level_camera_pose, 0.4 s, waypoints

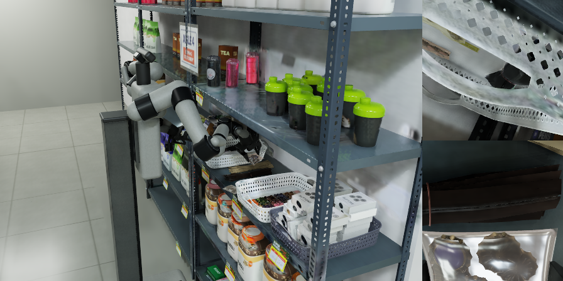R 196 712 1727, 35 90 25, 82 -42 39, 57. L -114 699 1897, 73 63 26, -59 41 70, 89. Camera 815, 0 34 94, 100 0 0
R549678682535590525582458539057 L471675724573563526441541570089

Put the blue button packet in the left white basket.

R530671714540580545576444532037
